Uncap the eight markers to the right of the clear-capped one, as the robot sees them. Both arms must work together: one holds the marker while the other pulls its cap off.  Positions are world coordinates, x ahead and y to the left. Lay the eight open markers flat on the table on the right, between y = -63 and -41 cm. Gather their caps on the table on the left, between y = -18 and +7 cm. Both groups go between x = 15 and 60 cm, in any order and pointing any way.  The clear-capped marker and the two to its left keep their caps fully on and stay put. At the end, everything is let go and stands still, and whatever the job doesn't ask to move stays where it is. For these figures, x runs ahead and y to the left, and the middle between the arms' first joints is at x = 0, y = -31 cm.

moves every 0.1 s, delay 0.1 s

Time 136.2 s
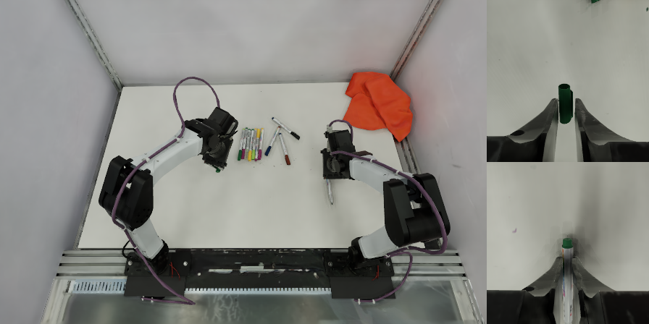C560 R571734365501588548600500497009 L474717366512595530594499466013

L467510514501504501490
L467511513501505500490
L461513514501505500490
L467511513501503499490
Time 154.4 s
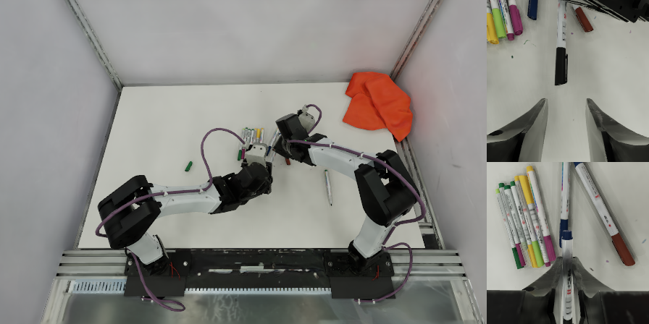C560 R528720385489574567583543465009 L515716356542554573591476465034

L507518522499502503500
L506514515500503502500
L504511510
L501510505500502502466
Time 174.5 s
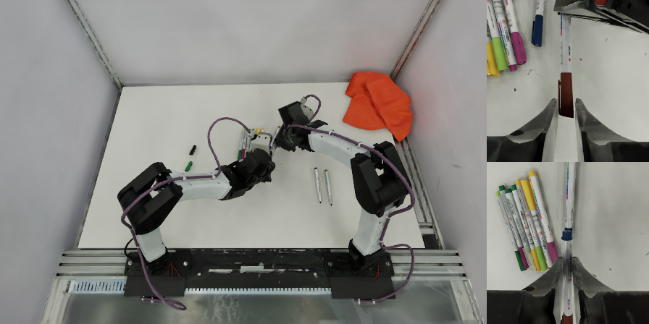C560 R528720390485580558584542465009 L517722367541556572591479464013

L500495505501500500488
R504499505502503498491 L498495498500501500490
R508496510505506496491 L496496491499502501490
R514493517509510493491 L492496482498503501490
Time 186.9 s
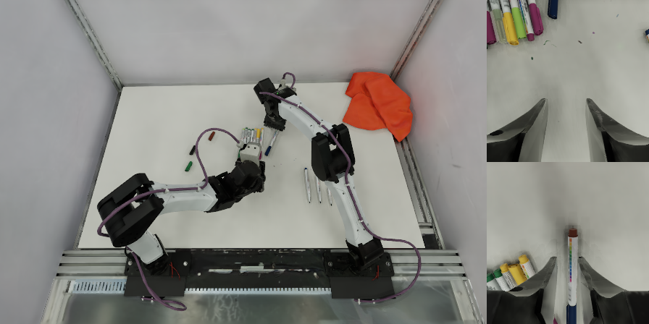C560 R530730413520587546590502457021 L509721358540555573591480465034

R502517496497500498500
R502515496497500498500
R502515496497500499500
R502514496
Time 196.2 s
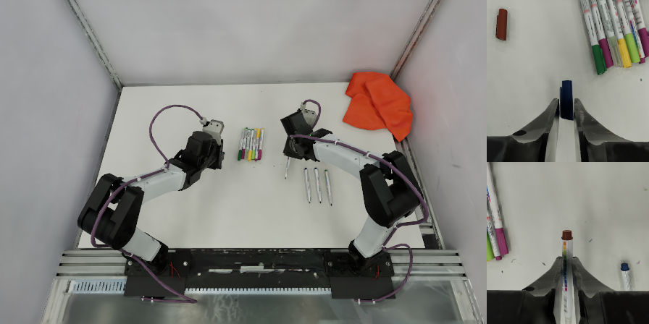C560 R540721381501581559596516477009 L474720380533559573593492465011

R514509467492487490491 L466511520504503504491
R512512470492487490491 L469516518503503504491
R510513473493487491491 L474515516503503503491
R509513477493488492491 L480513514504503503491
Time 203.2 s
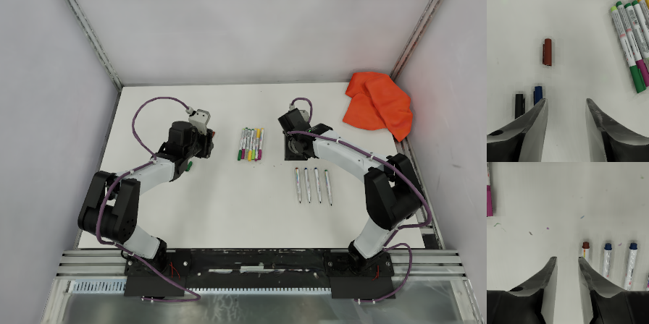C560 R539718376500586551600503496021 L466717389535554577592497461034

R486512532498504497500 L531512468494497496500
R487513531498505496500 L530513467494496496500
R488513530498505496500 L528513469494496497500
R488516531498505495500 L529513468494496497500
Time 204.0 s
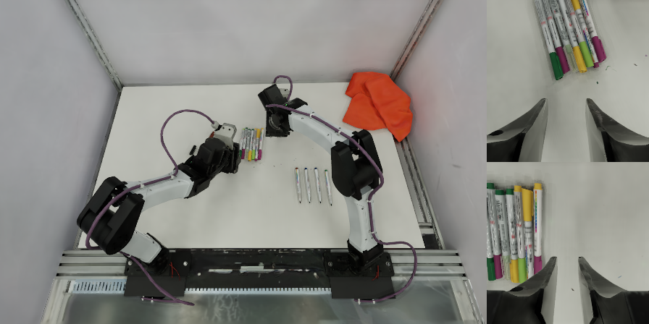C560 R526718399500585553600505493021 L488716374541553575591487460034

R491522525496505494500 L522515471494496499500
R496522515496504494500 L513515478495496500500
R500524509496504494500 L509517482495496501500
R501525505496504494500 L507518485495496502500
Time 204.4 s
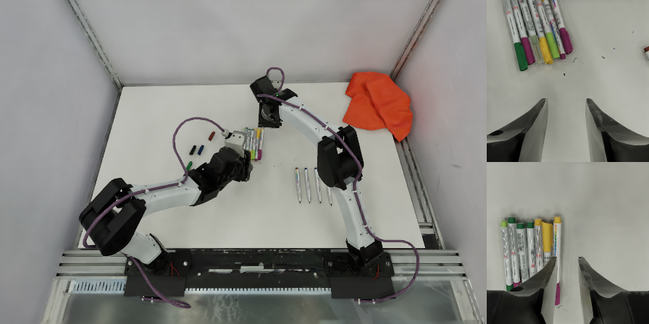C560 R520720410501585553599505490021 L499715366544551574590481460034

R499524508497504495500 L508519485495497502500
R499525508497504495500 L508520486495497503500
R501525504497503494500 L506519489496497503500
R502524503497503494500 L505517491496497503500
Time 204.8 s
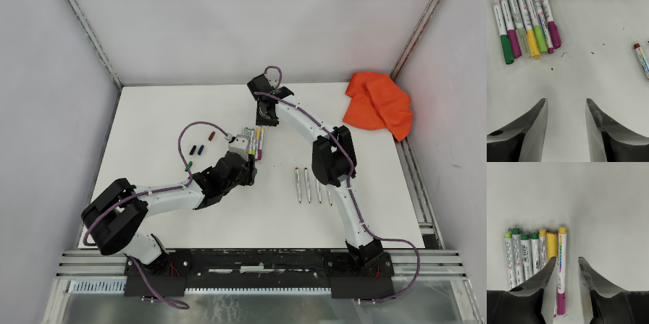C560 R518722413502585553599505489021 L502716362544552574590479462034

R502522502497503494500 L505515492497498503500
R501521503497503495500 L506514492497498503500
R501522503497503495500 L507513492497499503500
R502523500497502495500 L506512493497499503500
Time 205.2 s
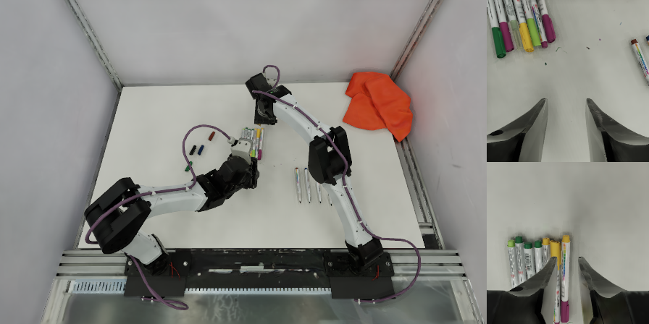C560 R517723416502585553599505488021 L504717360543552573590478462034

R504522498497502494500 L502512495497498503500
R505521496497502494500 L500513497497498504500
R504520496497502495500 L498514497497499504500
R504520497497502495500 L498514497497499504500
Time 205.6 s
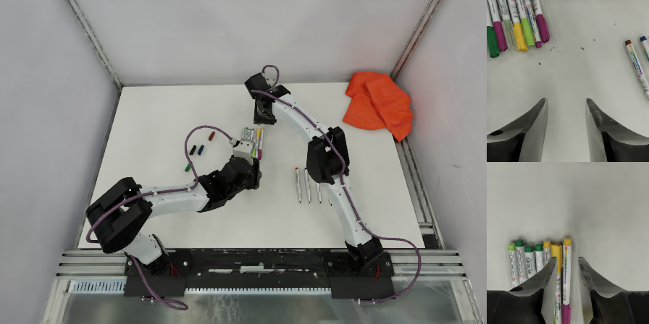C560 R517723416503585553599504488021 L506717359543552574590477463034

R504519497497502495500 L498514496497499504500
R503518497497502495500 L498513496498499504500
R502512496498501497500 L498509497498500503500
R501503498 L499503499
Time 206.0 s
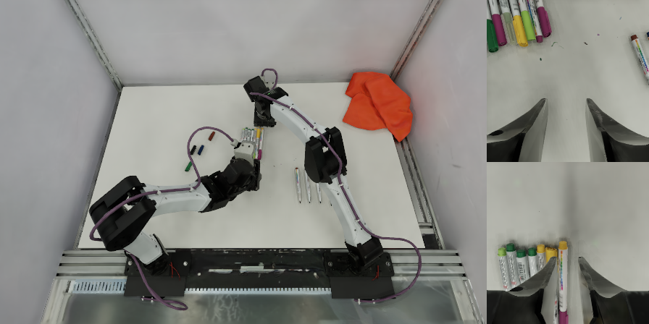C560 R518728416507586550599500487021 L505720359542554573591479464034

R500496500
R501496501
R501496500
R501496500
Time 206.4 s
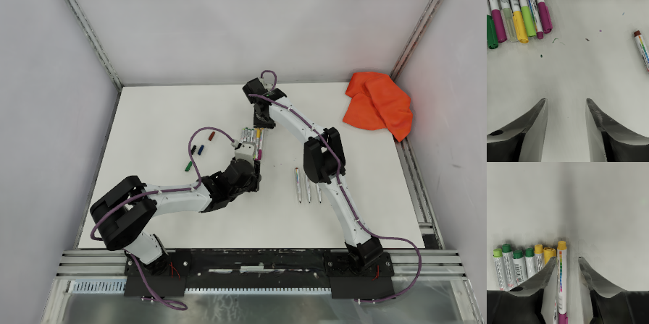C560 R518729415508586550599499486021 L505721358541555572591480464034

R501496500
R500495501
R500493502
R499492502
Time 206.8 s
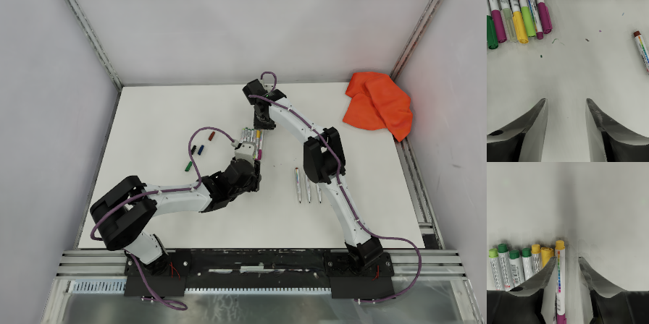C560 R518730415508587549599498486021 L505720358541555572591480464034

R499492502
R500492502
R500495502
R500497501
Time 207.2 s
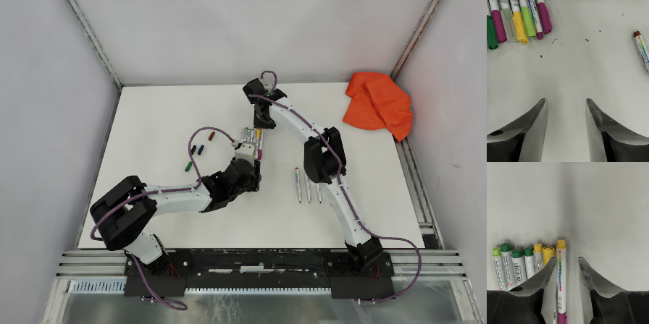C560 R518729415508586550599499486021 L505720358541555572591480464034

hold
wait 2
R498506500
R496511500
R497512500
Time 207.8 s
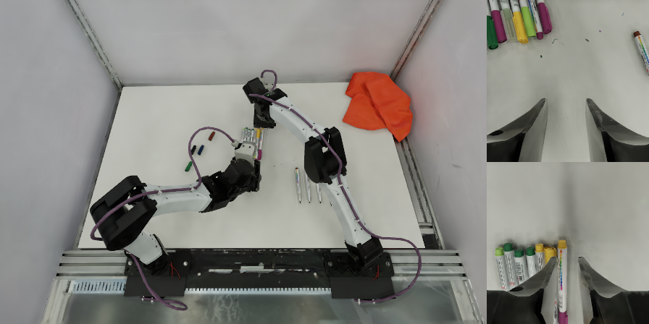C560 R518728415507586551599500486021 L505720358541555572591480464034

R498515496
R499516493
R499515491
R498508493
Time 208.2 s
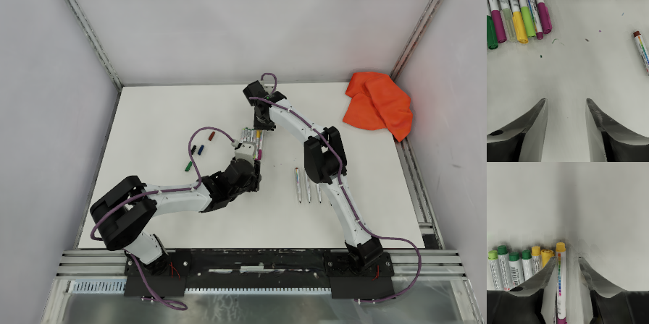C560 R518732414508586550599499486021 L505720358541555572591480464034

R499507492
R499507492
R499509492
R499510492
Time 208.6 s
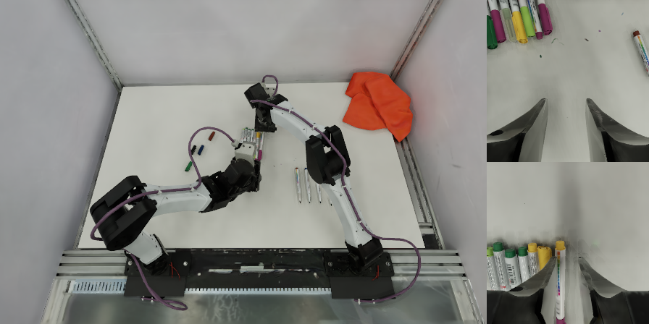C560 R519732413507586551599501486021 L505720358541555572591480464034

R498510492
R498510492
R498510493498500498500
R498510493498500498500
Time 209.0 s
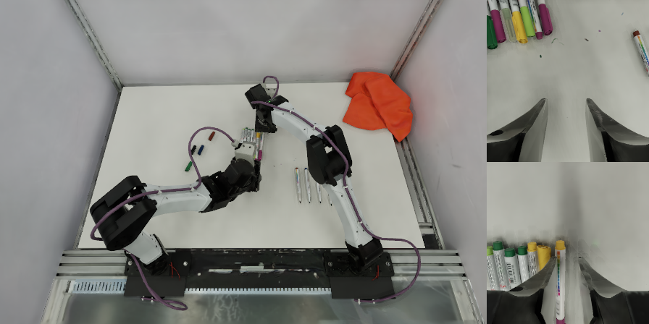C560 R519732413506585552599501486021 L505720358541555572591480464034

R499510493498500498500
R499510493498500498500
R500509494497500498500
R501507496
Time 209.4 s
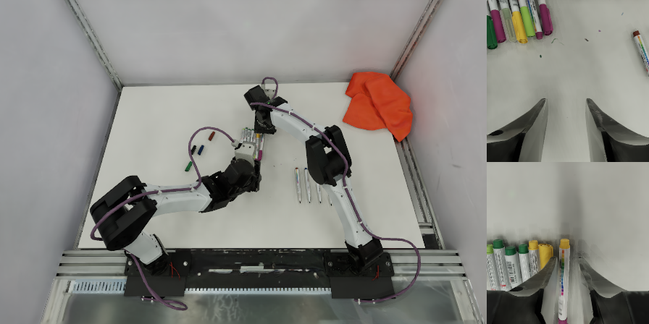C560 R518733412506585552599501486021 L505720358541555572591480464034

R502504498
R502504500
R501503501
R501502502
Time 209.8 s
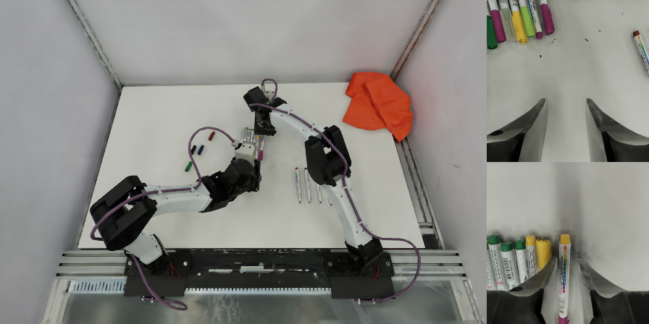C560 R518734411507586550599500486021 L505720358541555572591480464034

R500502502
R499502503
R499503503
R500504501
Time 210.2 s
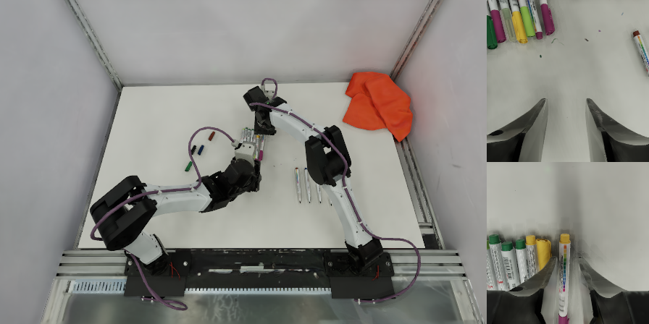C560 R518733411507586550599500486021 L505720358541555572591480464034

R501505500
R501503500
hold
hold
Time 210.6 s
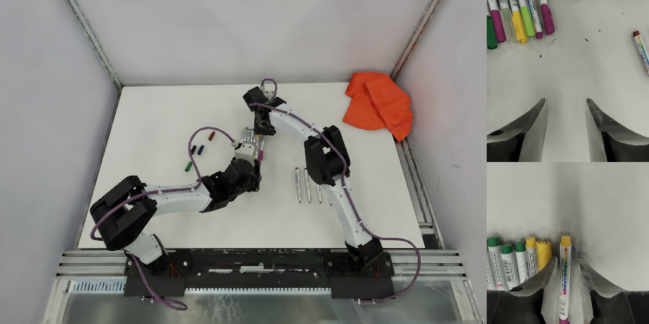C560 R518734411508586550599500486021 L505720358541555572591480464034

hold
hold
R500500500501500500479
R500500500501500500479
R500500500501500500487
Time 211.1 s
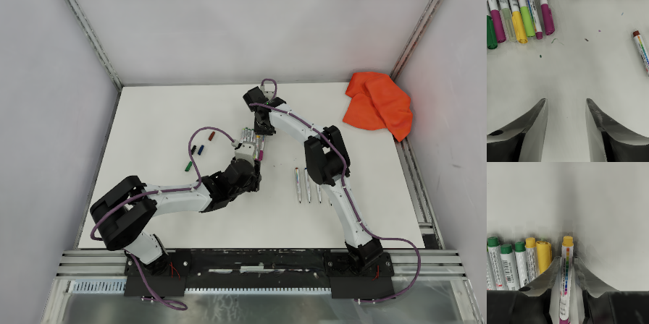C560 R518734411508586550599500486011 L505720358541555572591480464034

R500500500500500500491
R501500500500500500491
R501500500500500500491
R500479500
R500459499
R501451490501502505491
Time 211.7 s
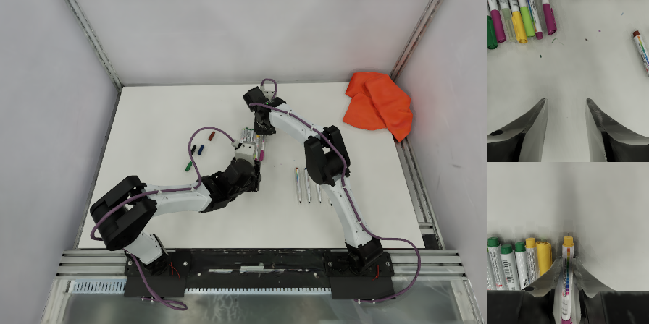C560 R518733411508586550599499486010 L505720358541555572591480464034

R502451482503505510491
R505465467503509515491
R502468466505511521491
R493469481507508520491
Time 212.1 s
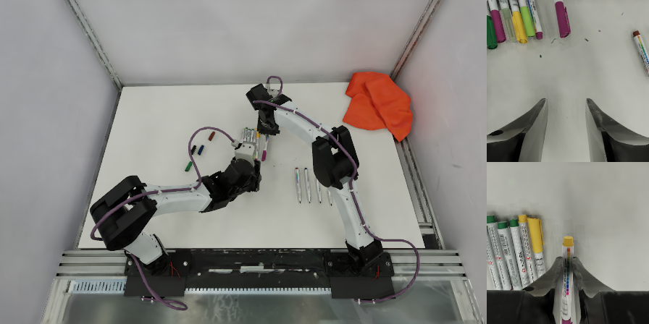C560 R522726404508587549598502480010 L505720358541555572591480464034

R487473489509507522491
R485479492509507521491
R490487485506506520491
R489483490505504517491
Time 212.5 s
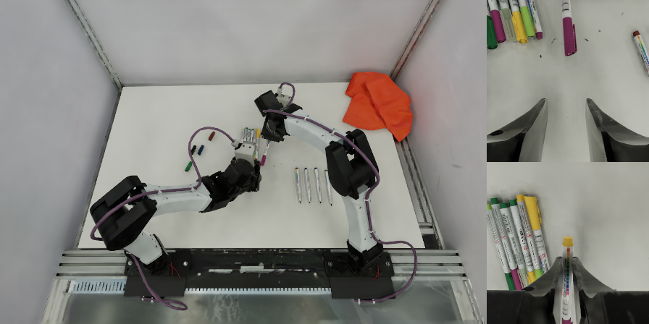C560 R522724397501585553594517471010 L505720358541555572591480464034

R486480495506503517491
R487480496506503516491
R490485493505503514491
R491486492505502513491
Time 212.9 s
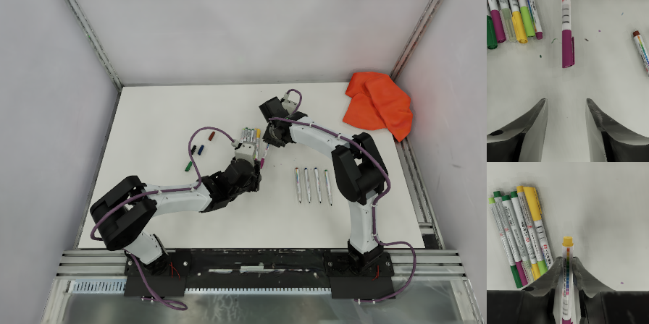C560 R522724394496583556590527467010 L505720358541555572591480464034

R490485493505502513491
R489485493505502513491
R489484495504501512491
R488483497504500510491
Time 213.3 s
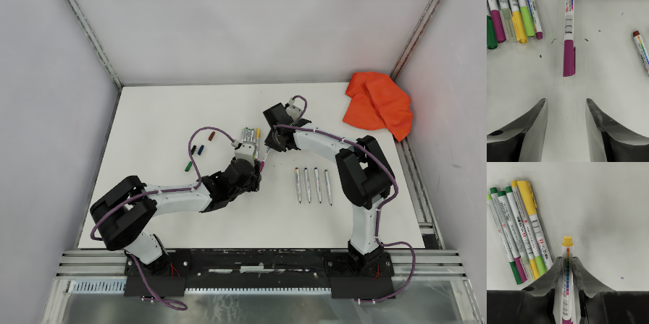C560 R523725392494581558587533463010 L505720358541555572591480464034

R488483498503498509491
R489484498503498507491
R490485497502497506491
R490486497502497505491
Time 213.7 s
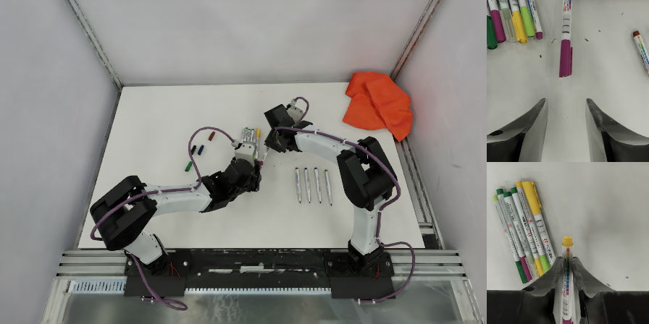C560 R522724392492580559585537462010 L505720358541555572591480464034

R491486497502497505491
R492487497502497505491
R493491498501498503491
R496497499
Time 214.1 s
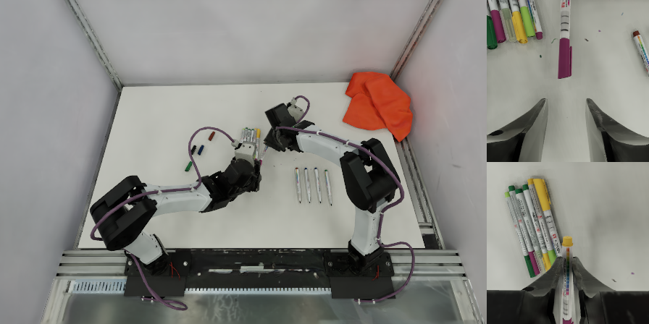C560 R520721391488578561584541464009 L505720358541555572591479464034

R498502499
R499503500
R501503501
R501503501
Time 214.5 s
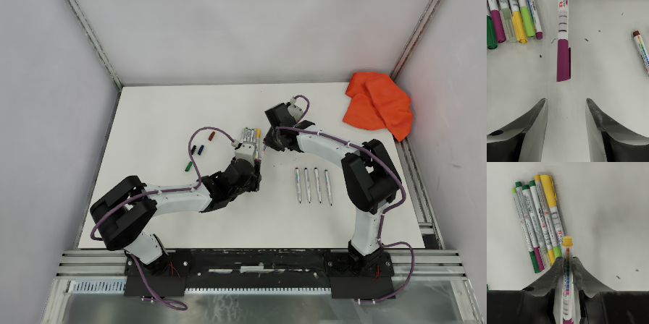C560 R519720391486578561584542465009 L505720358541555572591479464034

R501503501
R501503501
R501503501
R501503501
R501503501
R501503501
R501502501
R501502501
hold
R500498501
R500497502
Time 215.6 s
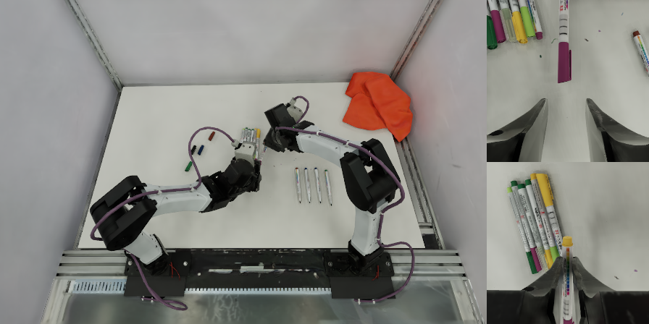C560 R520721391487579560584541465009 L505720358541555572591479464034

R500498502
hold
hold
hold
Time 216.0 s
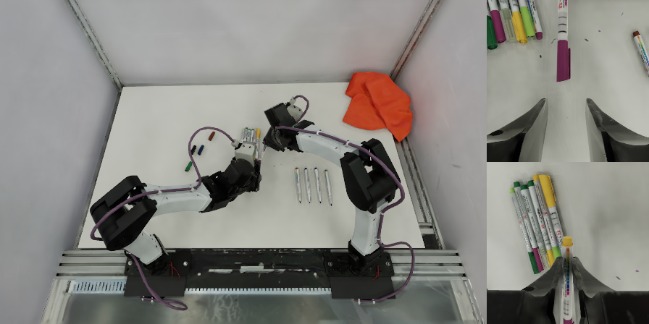C560 R519721391486579560584541465009 L505720358541555572591479464034

hold
L504501514
L509502528
L511503532
L509508529
L504511513499502503500
L503510504499503503500
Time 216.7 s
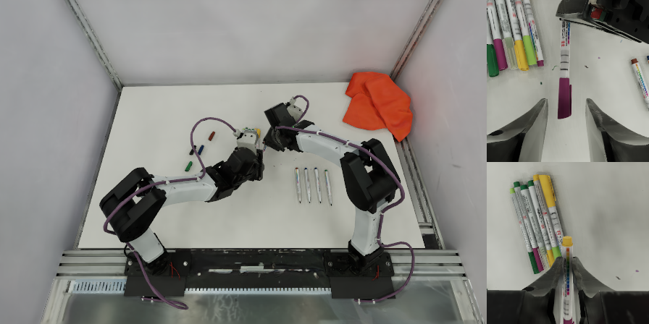C560 R519721391486579560584541465009 L508719368541554574591477466034

L502509500499502503466
L501509500499502503466
L500509500499502503479
L500509500499502503489
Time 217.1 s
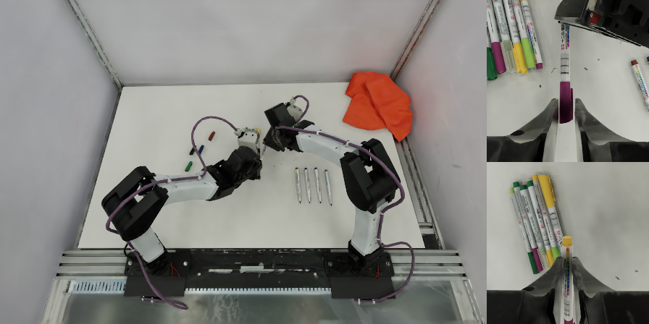C560 R520721391487579560584541465009 L509719368542554573591477465013

L500508500499501503489
L500507500499501502489
R502495505503502499491 L496506493498502503490
R506492510506505498491 L493505485497503503490
